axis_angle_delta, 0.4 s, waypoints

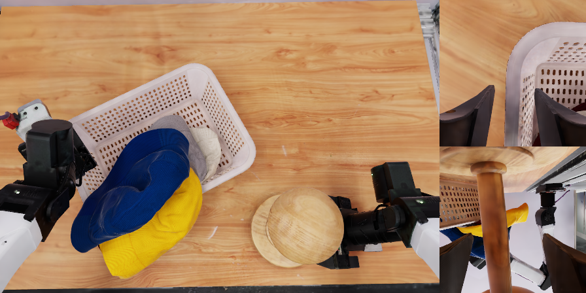R 182 -153 104, -7 73 -68, -100 -4 6, 81. L 346 309 95, 61 34 -71, 47 -88 -1, 46. Camera 149 1 823, 28 0 -96, -2 -100 0

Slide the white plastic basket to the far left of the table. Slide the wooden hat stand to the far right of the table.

right position: 1.3 0.8 0.1; rotation: 0.17 -0.75 -0.63 3.0; gripper: 8.0
left position: 0.0 0.1 -0.4; rotation: -0.04 0.18 -0.98 1.5; gripper: 4.7
